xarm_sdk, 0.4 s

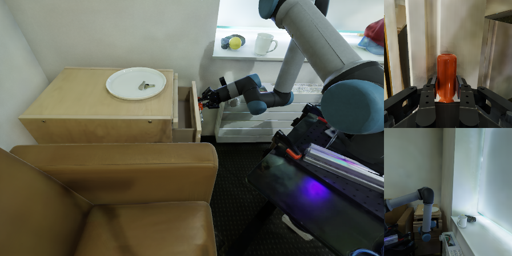R 615 48 -72, 57 66 -48, -30 -37 -88, 28. Camera 110 630 516, 49 -51 -71, -69 -72 5
arm.set_servo_cartesian([614.8, 47.7, -71.7, -118.8, -0.7, -40.4])
arm.set_gripper_position(276)

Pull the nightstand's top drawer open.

arm.set_servo_cartesian([594.8, 27.2, -75.7, -119.4, -0.1, -40.7])
arm.set_gripper_position(0)
